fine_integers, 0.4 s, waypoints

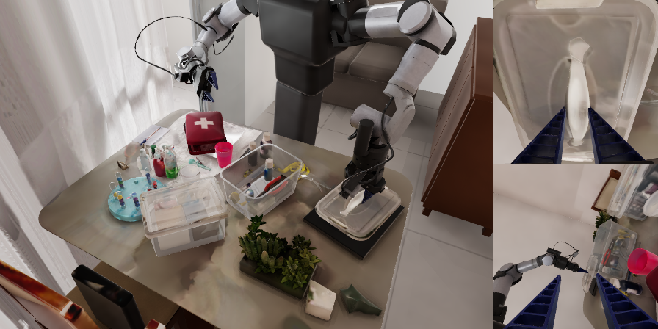R 346 -80 236, 36 93 2, 32 -11 -94, 50. L 232 494 64, -2 1 -100, 6 -100 -1, 31. Camera 990 809 818, -52 -57 -64, -74 67 1
34627,-7987,23556,-15811,162,-5656,4965,23173,49396,6432,-31327,-1014,266,3089

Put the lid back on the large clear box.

34575,-7948,23569,-15850,201,-5668,4990,24662,48061,15432,-31291,-816,77,10
